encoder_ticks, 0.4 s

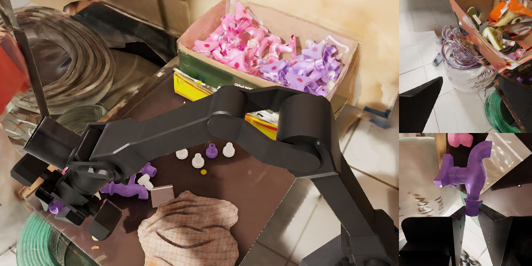R joints 47 124 86 -15 -7 101, 356 102 46, 32 52 -79, -68 -45 -58, 14. L joints 0 70 75 -44 1 -1, 352 308 297, 78 -1 -63, 0 -100 2, 86. Camera -49 43 655, 54 -32 -78, -51 -86 0
2577,3462,3031,1880,1967,3200,14,2049,2840,2896,1548,2059,2042,86

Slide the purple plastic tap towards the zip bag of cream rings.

2570,3497,3039,1867,1895,3137,0,2049,2840,2896,1548,2059,2042,86
